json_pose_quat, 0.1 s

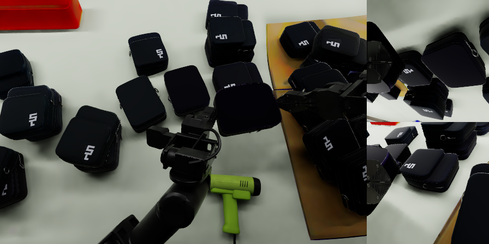R 493 -237 175, 36 57 -74, -68 -38 -63, 0. L 446 -31 175, 68 -37 -64, 68 -2 73, 0. Camera 160 47 779, 39 1 -92, 3 -100 0
{"right": {"position": [0.493, -0.237, 0.175], "rotation": [0.362, -0.830, 0.423, -0.033], "gripper": 0.000}, "left": {"position": [0.446, -0.031, 0.175], "rotation": [0.397, 0.696, 0.577, 0.157], "gripper": 0.000}}

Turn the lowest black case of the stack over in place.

{"right": {"position": [0.512, -0.267, 0.160], "rotation": [0.280, -0.837, 0.465, -0.073]}, "left": {"position": [0.459, -0.083, 0.157], "rotation": [0.359, 0.684, 0.619, 0.141]}}
